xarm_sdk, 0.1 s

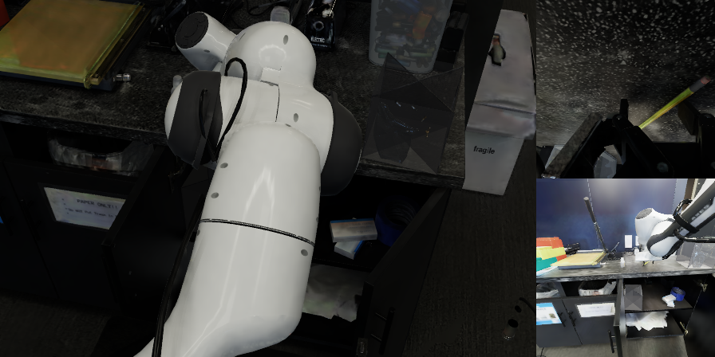R 833 170 396, 53 -25 -81, 28 95 -11, 60. Camera -192 -103 1228, 68 18 -71, 26 -97 0
arm.set_servo_cartesian([832.7, 169.9, 395.7, -172.5, 35.3, 167.9])
arm.set_gripper_position(574)

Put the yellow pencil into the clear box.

arm.set_servo_cartesian([815.6, 164.6, 392.6, -172.8, 34.3, 166.2])
arm.set_gripper_position(190)
